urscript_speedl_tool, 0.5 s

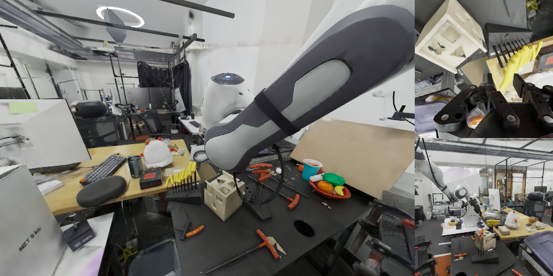R -7 275 466, -14 87 47, -99 -14 -3, 35. Camera 564, 0 35 94, 100 -1 0

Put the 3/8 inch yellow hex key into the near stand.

speedl(in_tool([-0.028, 0.052, 0.060, -0.01, -0.21, 0.07]), a=5)
rq_move(152)
